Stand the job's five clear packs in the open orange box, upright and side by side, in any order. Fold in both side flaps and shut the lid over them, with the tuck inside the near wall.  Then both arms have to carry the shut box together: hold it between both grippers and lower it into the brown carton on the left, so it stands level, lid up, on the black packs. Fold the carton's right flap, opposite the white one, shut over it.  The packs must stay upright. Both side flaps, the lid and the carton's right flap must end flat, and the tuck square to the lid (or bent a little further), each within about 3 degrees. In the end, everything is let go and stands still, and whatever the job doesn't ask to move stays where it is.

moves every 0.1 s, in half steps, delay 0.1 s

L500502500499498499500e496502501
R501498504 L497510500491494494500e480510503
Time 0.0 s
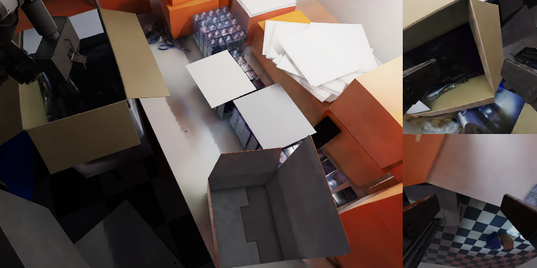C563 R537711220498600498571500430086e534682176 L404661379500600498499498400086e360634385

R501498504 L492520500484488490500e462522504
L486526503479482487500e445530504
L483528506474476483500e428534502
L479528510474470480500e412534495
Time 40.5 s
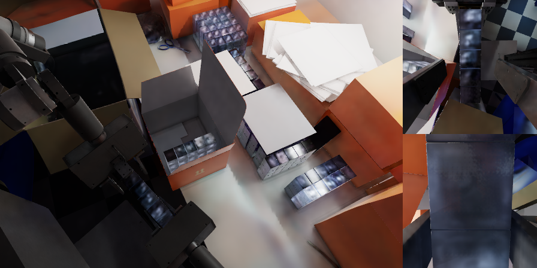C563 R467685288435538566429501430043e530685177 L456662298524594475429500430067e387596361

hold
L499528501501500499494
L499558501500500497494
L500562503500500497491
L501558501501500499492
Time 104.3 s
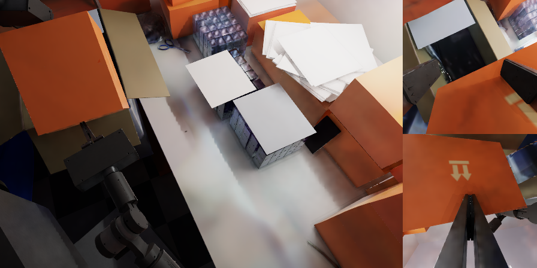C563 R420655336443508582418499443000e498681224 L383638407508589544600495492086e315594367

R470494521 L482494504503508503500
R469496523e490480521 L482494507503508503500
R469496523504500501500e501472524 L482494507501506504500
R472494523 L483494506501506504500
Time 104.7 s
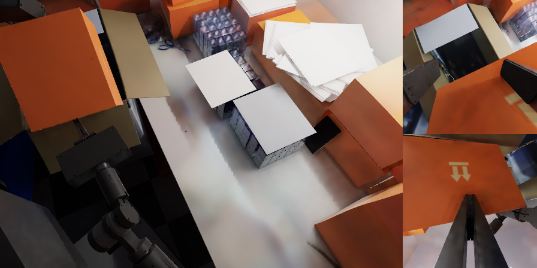C563 R415655339443508582418499443000e495679227 L378636409508588547600496491086e312597367

R472496523 L483496506503508503500e493522507
R472496523 L480496506503508503500e493524507
R483496517 L490500501500508506500
R489502523 L497508506499508504500
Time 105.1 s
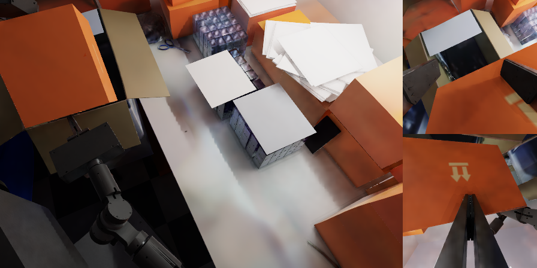C563 R410655342443507582418499443000e497673232 L374634411507587549600496492086e310600367

R487506527 L497514511499508504500
R486504528 L496514516499508504500
R489506525 L497516511499508504500
R492510523 L499518507500508503500
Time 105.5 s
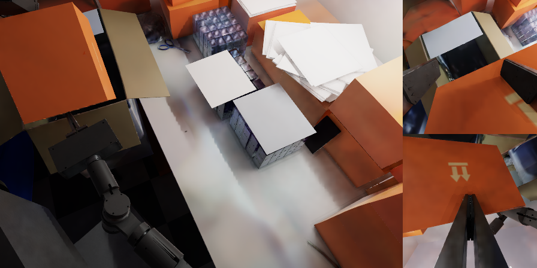C563 R408656345443506582418498443000e500667235 L373635415508586550600496491086e310602368

R493510518 L500518506499508504500
R494508517 L499516504499508504500
R496506516 L501514501499510504500e503520508
R497506511 L501514499499510504500e504518510
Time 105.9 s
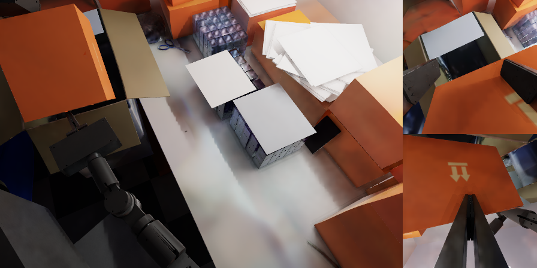C563 R406659347442506581419499442000e500662238 L372638417508586550600496492086e309605369

R501506510 L501518496499508504500
R503506508 L503516494497508503500
R501506507 L504514493497508503500
R501504507 L504514493499508504500
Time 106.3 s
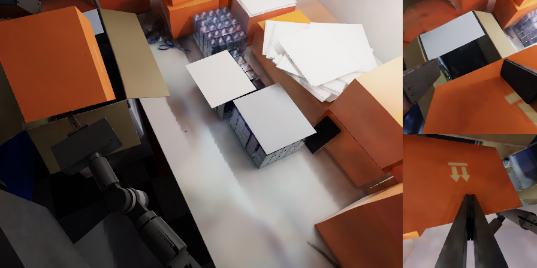C563 R406661348441506581419500441000e500660239 L372639418508586550600496491086e309607370

R503504506 L504514493499508504500
R503502506 L504512493497508503500
R503502506 L503512492497506503500
R504500507 L503510492499506504500
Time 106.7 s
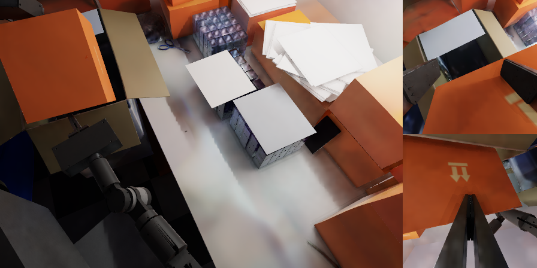C563 R405663348441506581419500441000e500659239 L372641419508586550599496491086e309608370

R503498506 L504508493499508504500
R504498504 L506508491499508501500e504514507
R504498504 L504510490499506501500e504516507
R504498504 L503512489499506504500
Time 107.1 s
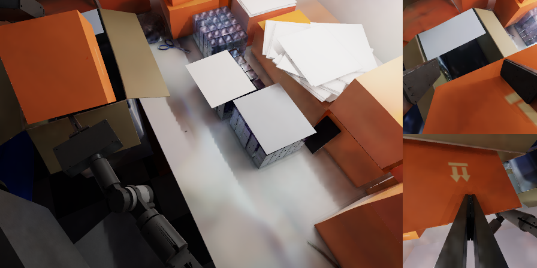C563 R405664348441506581419501441000e500659239 L372642419508586550600496491085e309610371

R504498501 L504510490499508504500
R504498501e494520492 L506510489497508503500
R506500503e491522492 L506510489497508503500
R504500501 L504510490499508504500
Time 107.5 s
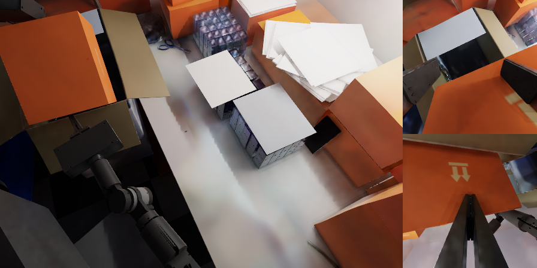C563 R405665348441506581419501441000e500661238 L372643419508586550600496491085e309611371

R504500501 L506510489499506504500
R504500504 L506510489497506503500
R504498504 L504510490497508503500
R506498503 L504508490500508503500e503514506
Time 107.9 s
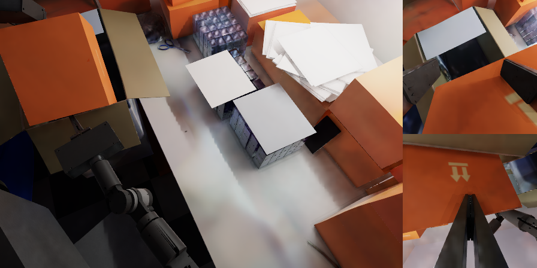C563 R406666348441506581419501441000e499663237 L372644418508587550600497491085e309611371

R503496503 L506506489500506503500e506512506
R503496503 L504508490497506503500
R504496504e496508496 L504506490497508503500
R503494503 L504506490499508504500
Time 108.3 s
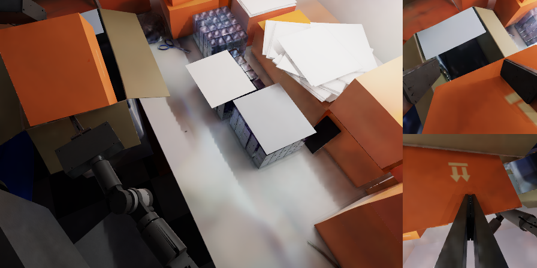C563 R406666348441506581419501441000e499663237 L372644418508586550600496491085e310613372

R503496503 L504506490499508504500
R504496504 L504506490497508503500
R504494504 L504506490497508503500
R503494503 L504506490499506504500
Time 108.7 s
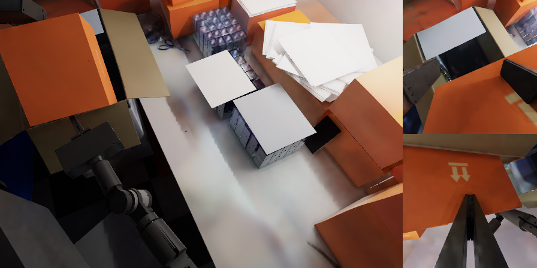C563 R406666348441506581419501441000e499664237 L372644418508586550600496491085e310613372

R503496503 L504506490499508504500
R504496504 L504506490497508503500
R504494504 L504506490497508503500
R503494503 L504504490499508504500
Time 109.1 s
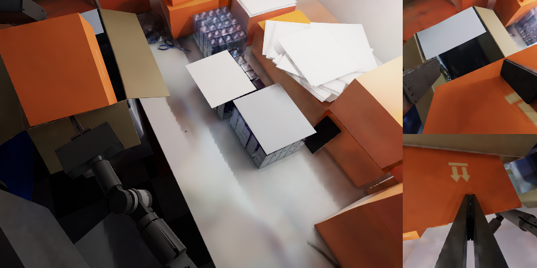C563 R406666348441506581419500441000e499664237 L372644418508586550600496491085e310613372

R503496503 L504504490499508504500
R506496503 L504506490497508503500
R506496503 L504506490497506503500
R503494503 L504506490500506503500
R503494503 L504506490500508503500
R504496504 L504506490497508503500
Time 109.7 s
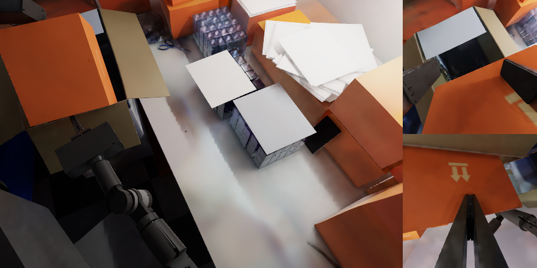C563 R406666348441506581419500441000e499664237 L372644418508586550600496492085e310613372

R504496504 L506506491497508503500
R503494503 L506504491499508504500
R503494503 L504504490499508504500
R503496503 L504506490497508503500
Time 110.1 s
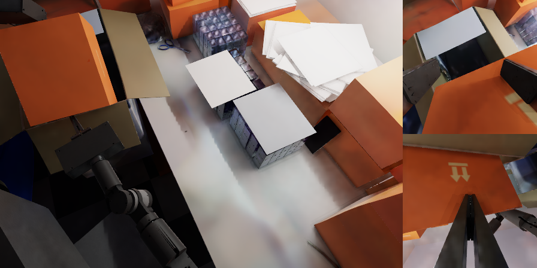C563 R406666348441506581419500441000e499664237 L372644418508586550600496491085e310613372

R504496504 L504506490497508503500
R504494504 L504506490499508504500
R503494503 L504506490499506504500
R503496503 L504506490497506503500
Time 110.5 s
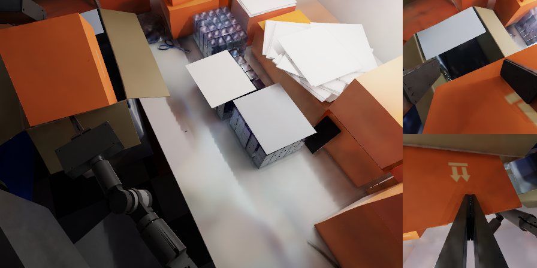C563 R406666348441506581419500441000e499664237 L372644418508586550600496491085e310613372

R504496504 L504506490497508503500
R503494503 L504506490499508504500
R504496499 L506508489499508504500
R506496497 L506508486499508501500
R506496497 L507510484499506501500
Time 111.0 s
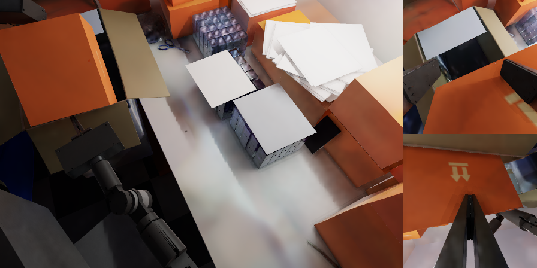C563 R406666347442506581419500442000e499664237 L372644418508586550600497491085e310613372

R506496497 L507510487497506503500
R506496497 L506508489499508504500
R506498497 L506508491499508504500
R506498497 L506508491497508503500
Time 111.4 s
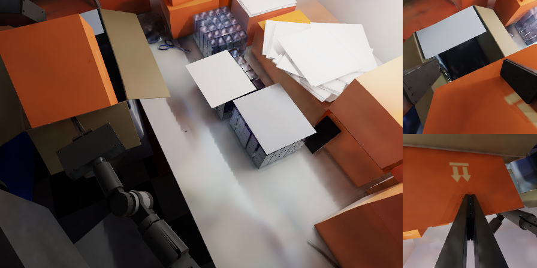C563 R407666347442506581419500442000e501663237 L372645417508586550600496491085e310613372

R503496497 L504506493499508504500
R503498497e497512494 L503506494499506504500e507510507
R503498497e497516492 L503504494499506504500e507512507
R503498497 L501506496499506504500
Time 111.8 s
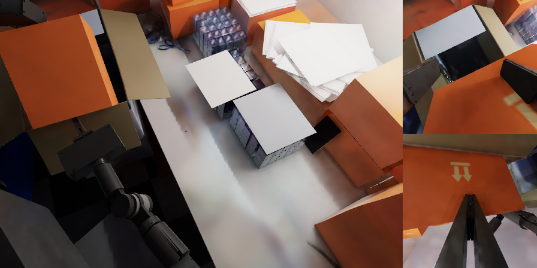C563 R408666346443506582418501443000e501664236 L373645416508587549599496490085e310614372

R503498497 L501506496499506501500
R501498496 L503504497499506501500
R501498496 L501504496499506504500
R501498496 L501504496499506504500
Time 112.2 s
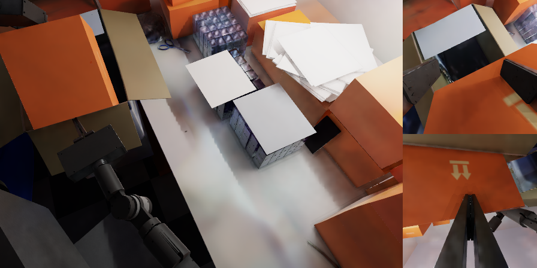C563 R408665345443505582418500443000e502665236 L373645416509587549599496490085e310615373

R501500496 L500504497500506503500
Re499510496 L500502497
Re496510496 L501502496
L501504496
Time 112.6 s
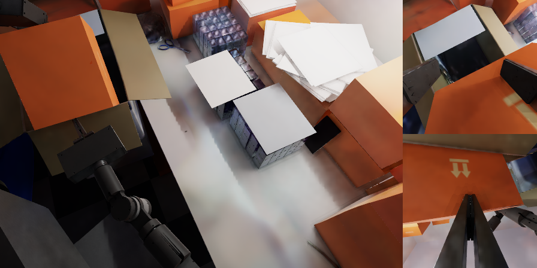C563 R409665345443505582418501443000e503665235 L373645416509586549599496489085e310615373

L500504497
L500504497
L500504497
L501502496
L501502496
L500504497
L500504497
L501504496
L501504496
L500504497
R523526474511500483517 L500504497
R544552450524498465517 L501502496
R554572463532498448519 L501502496
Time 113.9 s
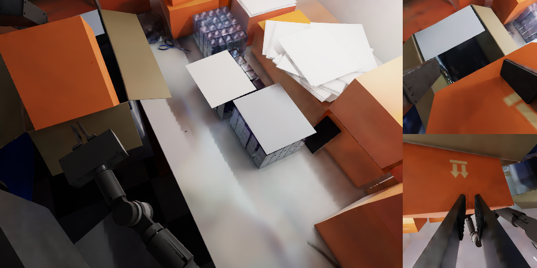C563 R411668340443504582419512442014e505668232 L373645416509586550599497488085e310615373

R554582480538500436513 L500504497
R551588491539502429516e503556449 L500504497
R551590497541502425513e489562449 L500504497
R549590498541500428515 L501504496
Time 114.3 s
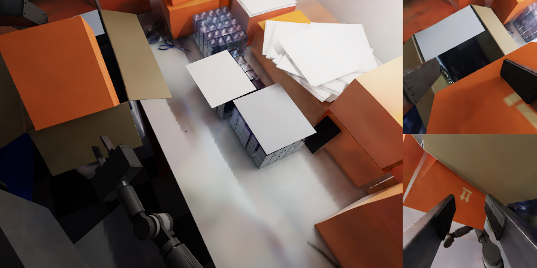C563 R422685336446508584440566454041e511676223 L373645416509586550599497488085e311615373

R549592498544500425512 L501502496
R545582503545500423514 L500502497
R540578506538500431511 L500504497
R516556527527500453507e477484531 L500504497
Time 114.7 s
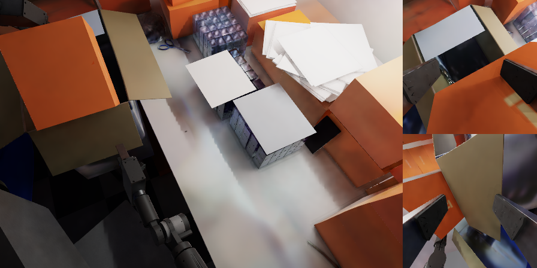C563 R433704337452510587488598482065e511677221 L373645416509586550599497488085e311615373

R492536548515500473500e455474551 L500504497
R476508555508498486496 L500504497
R466488554504498499495 L501502496
R484466510510500501481 L501502496
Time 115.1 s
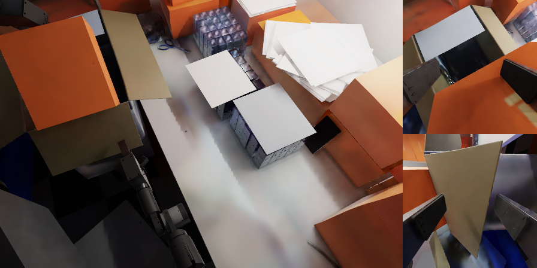C563 R432711347453509588506600493067e504674228 L373645416509586550599497488085e311615373

R506450466514500503482 L500504497
R517446458514500508477 L500504497
R517444460517500508481 L501504496
R515440467518500507476 L500504494
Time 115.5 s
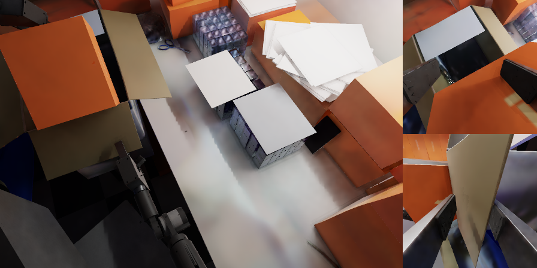C563 R432700341453499588503600503036e507676225 L373645417509586550599497488085e311615373

R511436475518500507480 L500504494
R507464487510500504480 L500504497
R503496497503500500485 L500504497
L501504496
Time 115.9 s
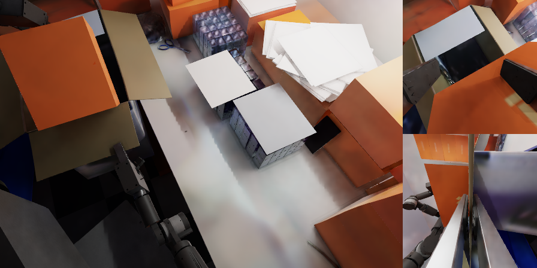C563 R433690337453488587499599513004e511677222 L373645416509586550599497487085e311615373

L501502496
hold
L500504497
L500504497
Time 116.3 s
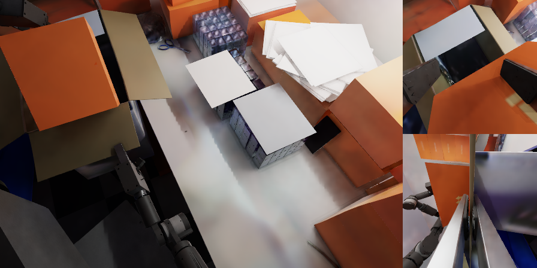C563 R433691337453488587500599513003e511677222 L373645416509586549599497487085e311615373

hold
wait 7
R499500504 L500506494497500503500
R497498508 L501508490496498504500
R497498506 L500516497494496506500
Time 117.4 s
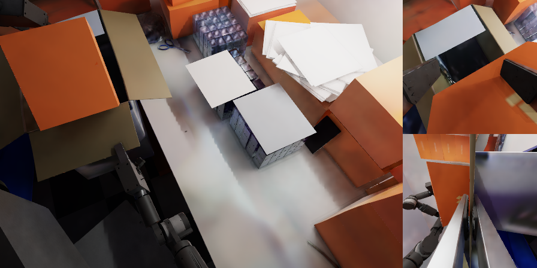C563 R433691337453488587500599513003e511677222 L373645416508587549599497490085e311614373

L499524501493498507500
L497528503493502504500
L499530504494504500500
L499528501494504500500
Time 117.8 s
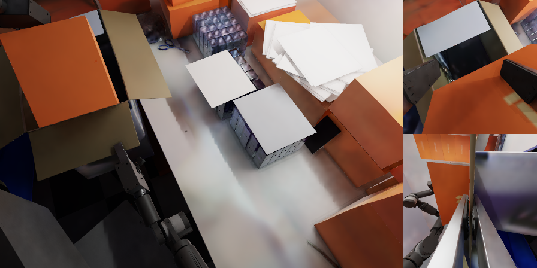C563 R433691337453488587500599514003e511677222 L372649418505588547600497496085e312614373

R500500500 L500500500500500500500
L500500500500500500500
L501498496
L501496493
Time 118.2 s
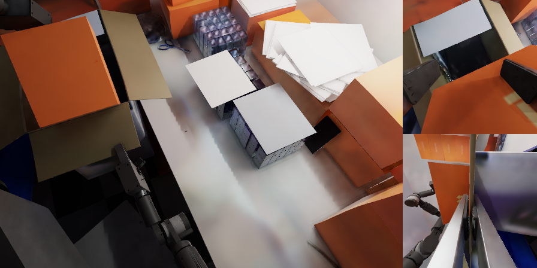C563 R434692337453487587500599514003e511677222 L372650418505589546600496497085e311615373

L501500496
hold
L501502496
L501506496
L500510497
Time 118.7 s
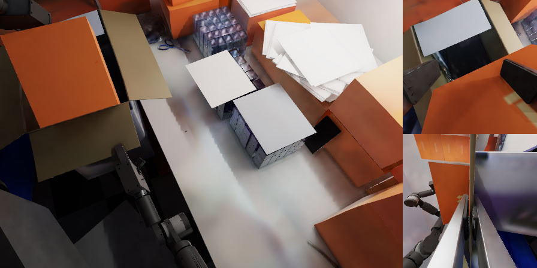C563 R434692337453487587500599514003e511677222 L372650418505589546600496497085e311615373

L500516500496504501500
L500520503493506499500
L497526506492506497500
L497530506492504497500
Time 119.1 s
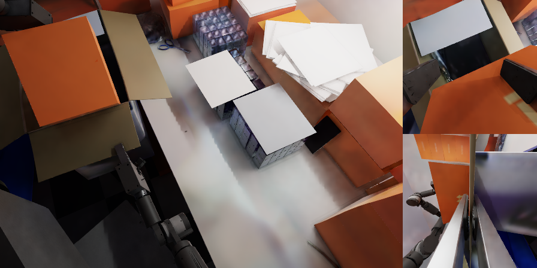C563 R434692337453487587499599514003e511677222 L372652419507590544600494498085e310617373

L499522501494506500500
L497522503494506500500
L499528504492506497500
L497528503492506497500
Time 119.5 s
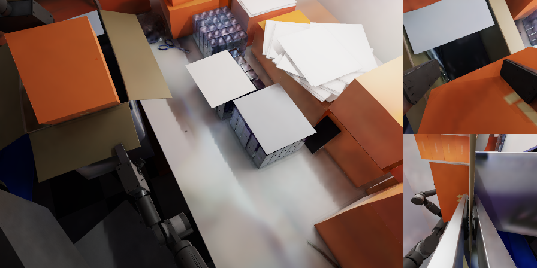C563 R434692337453487587499599514003e511677222 L371657422510591540599489500085e308619372

L497528503493506499500
L499528501493506499500
L497526500493506499500
L499522499494508500500
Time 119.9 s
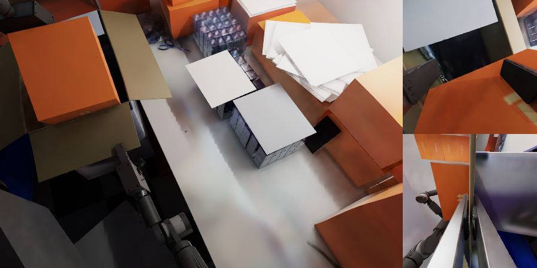C563 R434692337453487587499599514003e511677222 L371662424513592536599485502085e307622372

L499520499494508500500
L497520497494508500500
L499520496494508500500
L500520497496508501500
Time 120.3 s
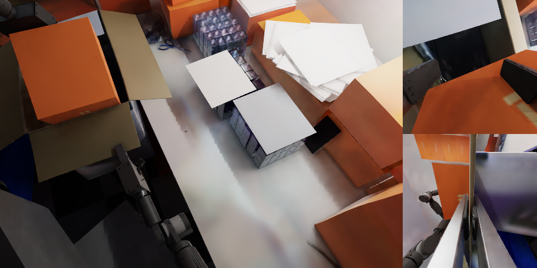C563 R434692337453487587500599514003e511677222 L370665425516593533598482504085e305624371

L500518497496508501500
L500516494496508501500
L500512494496508501500
L500512494496510501500
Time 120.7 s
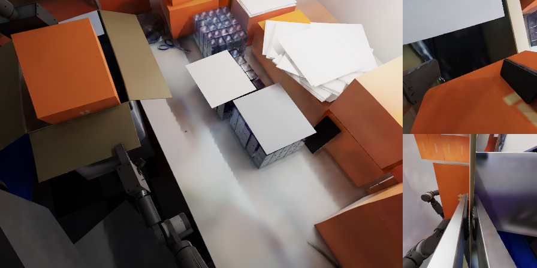C563 R434692337453487587500599514003e511677222 L370668425517594531598481506085e305624371

L500514494499510501500
L500512494499508501500
L500512494497508503500
L501512493497510503500
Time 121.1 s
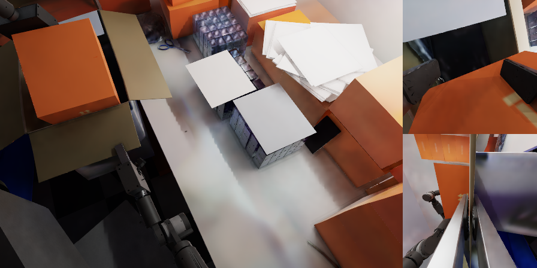C563 R434692337453487587500599514003e511677222 L370669426518594530598479506085e304625370

L501510493497510503500
L500510492499510501500
L500510492499510501500
L501510493497508503500
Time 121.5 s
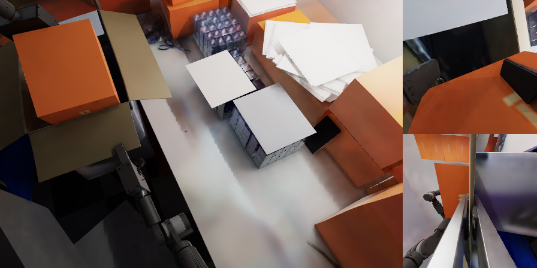C563 R434692337453487587500599514003e511677222 L370670426519594529597478507085e304625370

L501510493497510503500
L500510494499510501500
L501510493499510501500
L500510492497510503500
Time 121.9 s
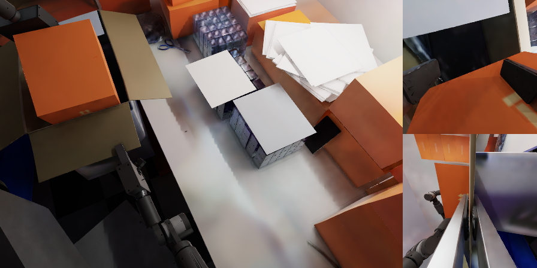C563 R434692337453487587499599514003e511677222 L370671426519594528597478508085e304626370

L499510493497510503500
L500508494499510501500
L501508493499510501500
L501508493499510504500
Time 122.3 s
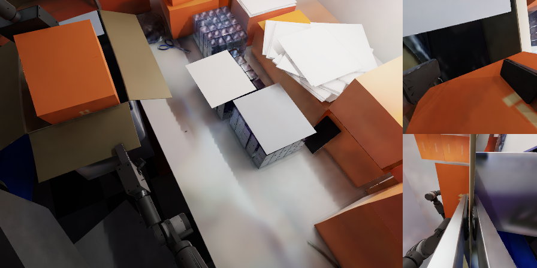C563 R434692337453487587500599514003e511677222 L370672426520594527597477508085e304626370

L500506492499510504500
L500504492500510503500
L501506493500510503500
L501506493500510503500
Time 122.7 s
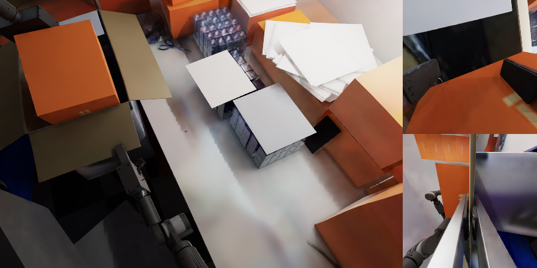C563 R434692337453487587499599514003e511677222 L369673426520594527597477509085e304626370

L500504492500510503500
L500504492499510504500
L501504493499512504500
L501506493500512503500
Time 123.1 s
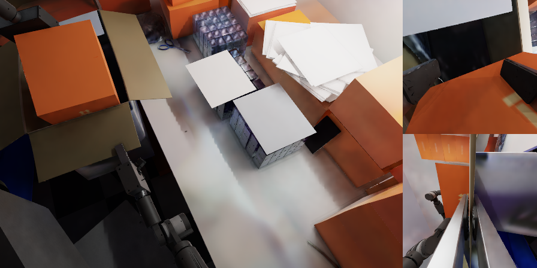C563 R434692337453487587499599514003e511677222 L369673426520594527597477509085e304626370

L500506492500510503500
L500504492500510503500
L500504492500510503500
L501504493499510504500
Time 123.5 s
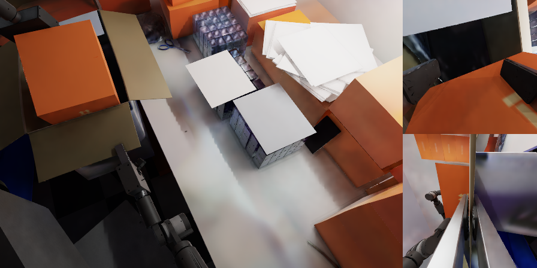C563 R434692337453487587499599514003e511677222 L370673426520594527597477509085e304626370

L501506493499510504500
L500506492500510503500
L500504492500510503500
L501504493500512503500
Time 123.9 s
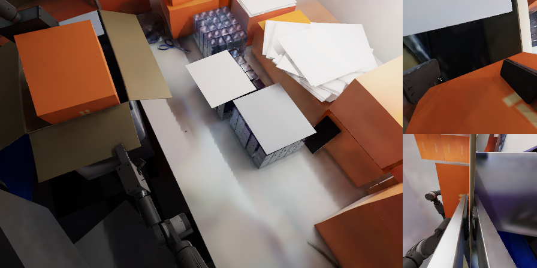C563 R434692337453487587499599514003e511677222 L369673426520594527597477509085e304626370

L501504493500512503500
L500512494497510503500
L500520494493508501500
L500528494492506500500
L500532494492506497500
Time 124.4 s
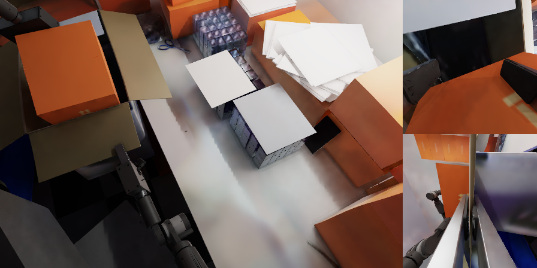C563 R434692337453487587499599514003e511677222 L369675427521595525597476510085e304626370

L500530492492506497500
L500530492493508499500
L500532492493508499500
L501532490490508499500
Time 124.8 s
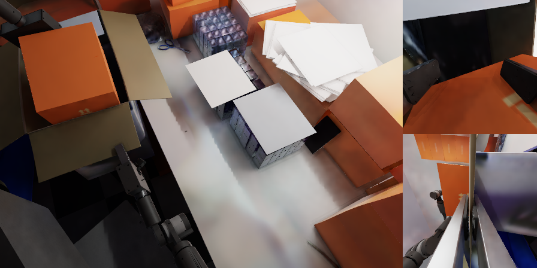C563 R434692337453487587499599514003e511677222 L369681427523595520595473515085e303627370

L503532489490508499500
L500500500500500500500
L500500500500500500500
L513500479496508499500
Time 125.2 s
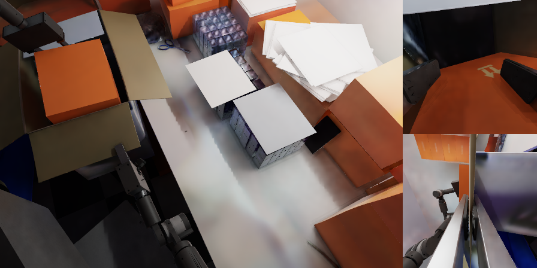C563 R434692337453487587500599514003e511677222 L367685428523596516595475516085e303628370

L504484493
L501486499
L501496499
hold
